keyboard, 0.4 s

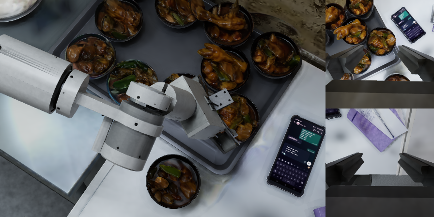R 353 865 -27, 1 100 3, 84 1 -54, 74. L 110 921 322, 37 90 24, 45 5 -89, 72. Camera 1043, 0 94 34, 100 0 0

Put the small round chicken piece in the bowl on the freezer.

L> d3 f1 w6 z2
